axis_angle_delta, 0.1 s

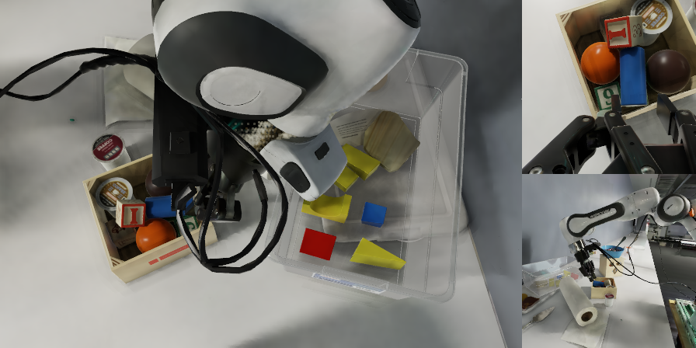R 595 14 75, -50 -1 -87, -3 100 0, 40. Camera 659 -220 570, 4 46 -89, 100 -8 0

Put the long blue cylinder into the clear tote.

position: -2.0 -0.2 0.7; rotation: -0.56 0.70 0.45 0.5; gripper: 3.9
